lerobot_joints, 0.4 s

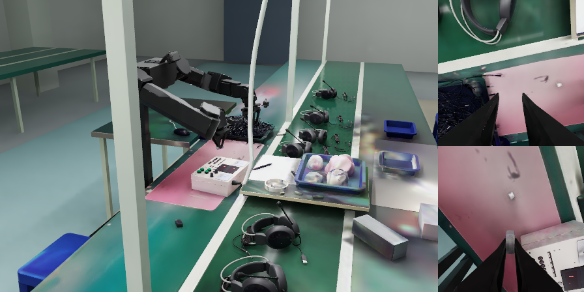R joints -69 4 103 -110 -74 -46 71, 284 94 106, 4 16 -99, 89 -45 -3, 14. L joints 30 -65 -39 114 66 28 -78, 380 354 158, 26 -5 -96, -17 -99 0, 40. Camera 954 -1725 812, -33 88 -34, 94 35 0
{"right_j1.pos": -69.0, "right_j2.pos": 4.5, "right_j3.pos": 102.8, "right_j4.pos": -109.8, "right_j5.pos": -74.1, "right_j6.pos": -45.6, "right_j7.pos": 70.6, "right_grip.pos": 14, "left_j1.pos": 30.0, "left_j2.pos": -64.8, "left_j3.pos": -39.1, "left_j4.pos": 114.0, "left_j5.pos": 66.0, "left_j6.pos": 27.8, "left_j7.pos": -78.0, "left_grip.pos": 40}

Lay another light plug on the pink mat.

{"right_j1.pos": -68.0, "right_j2.pos": -4.7, "right_j3.pos": 106.3, "right_j4.pos": -100.1, "right_j5.pos": -74.4, "right_j6.pos": -41.1, "right_j7.pos": 68.3, "right_grip.pos": 9, "left_j1.pos": 30.0, "left_j2.pos": -64.8, "left_j3.pos": -39.1, "left_j4.pos": 114.0, "left_j5.pos": 66.0, "left_j6.pos": 27.8, "left_j7.pos": -78.0, "left_grip.pos": 40}
